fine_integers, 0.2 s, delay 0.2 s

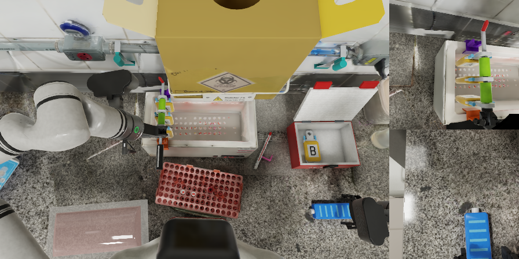R 129 -449 67, 0 11 -99, 100 2 0, 61. L 323 97 220, 17 -30 -94, 0 -95 30, 8. Camera 149 5 845, 29 0 -96, 1 -100 0
12899,-44898,6714,-21437,-21854,-1122,6126,32278,9746,21957,28242,418,2362,764

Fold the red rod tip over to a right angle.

12914,-44893,6718,-21436,-21856,-1124,6164,33242,9724,20807,28254,396,2403,0
